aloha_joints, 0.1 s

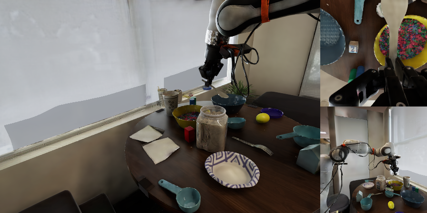R joints 2 13 -4 -85 -2 110 8, 683 -36 201, 21 -4 -98, 15 99 -1, 10. Camera 299 608 420, 68 -62 -39, -69 -71 -9
[0.028, 0.231, -0.073, -1.489, -0.030, 1.924, 0.132, 0.12]

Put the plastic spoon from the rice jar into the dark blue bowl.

[-0.022, 0.278, -0.100, -1.447, -0.003, 1.925, 0.065, 0.00]
